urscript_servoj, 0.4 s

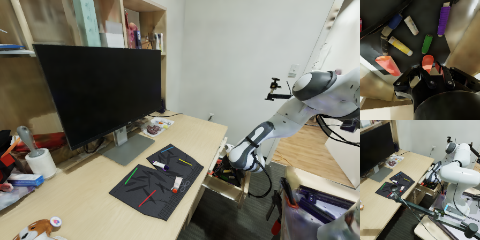R joints -73 80 23 -109 -22 193 -50, 440 -309 -179, 43 11 -89, -7 99 8, 47. Camera 277 390 526, 49 -75 -45, -82 -57 6
servoj([-1.2718, 1.3970, 0.3932, -1.9097, -0.3838, 3.3717, -0.8680])
rq_move(117)

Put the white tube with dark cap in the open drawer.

servoj([-1.2556, 1.2259, 0.3614, -2.0656, -0.3565, 3.3617, -0.8251])
rq_move(116)
